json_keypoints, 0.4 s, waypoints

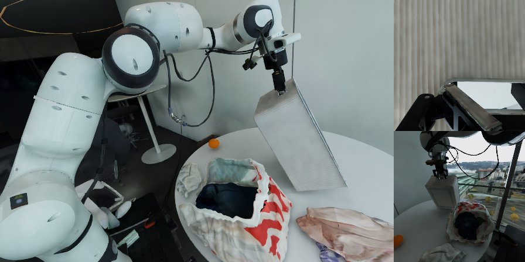R 766 22 366, 11 -15 -98, 79 61 0, 70. Camera 205 -387 557, 36 84 -40, 86 -46 -20
{"arm": {"points": [752.3, 39.7, 484.2, 730.3, -5.3, 366.2, 801.8, 49.7, 366.3]}}

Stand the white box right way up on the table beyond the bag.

{"arm": {"points": [760.1, 44.7, 487.6, 733.8, -8.7, 370.4, 817.4, 59.0, 370.1]}}
